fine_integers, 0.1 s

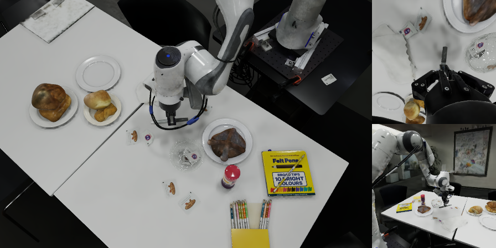R 641 -72 72, 3 0 -100, 60 80 2, 14. Camera 960 333 1037, -32 -33 -89, -72 70 0
64149,-7220,7181,9888,29512,101,1373

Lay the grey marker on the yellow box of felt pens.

62459,-6940,8621,9997,29803,-9,0
